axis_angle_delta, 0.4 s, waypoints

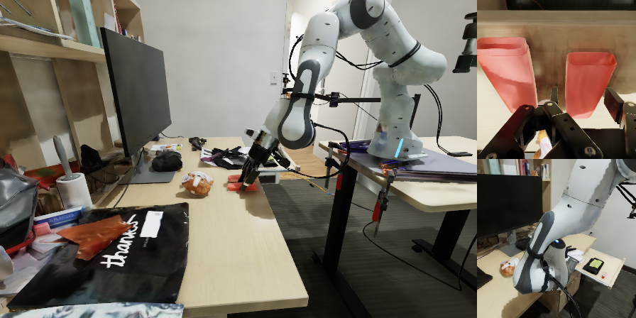R 627 70 18, 46 -1 -89, 4 100 0, 58. Camera 740 813 397, -12 -93 -35, -99 13 0

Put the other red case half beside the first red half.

position: -0.2 0.0 4.8; rotation: 0.03 0.96 0.28 0.3; gripper: 5.8
